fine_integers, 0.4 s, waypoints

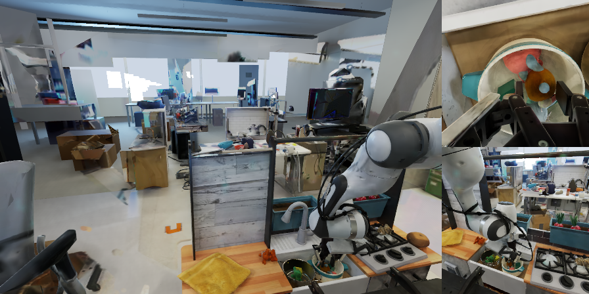R 591 -87 -23, 0 0 -100, 13 99 0, 42. Camera -41 463 711, 95 -13 -28, -14 -99 0
59139,-8666,-2291,2016,31336,-21,4210

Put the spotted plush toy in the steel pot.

59363,-11359,9860,5806,30156,-299,4116
